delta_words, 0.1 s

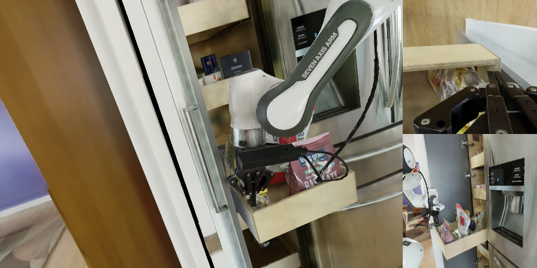R 30 397 555, -17 98 -4, -96 -18 -21, 0. Camera 447, -9 29 95, 96 28 0

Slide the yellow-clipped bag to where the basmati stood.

R right 6 down 2 ccw 1 close 1
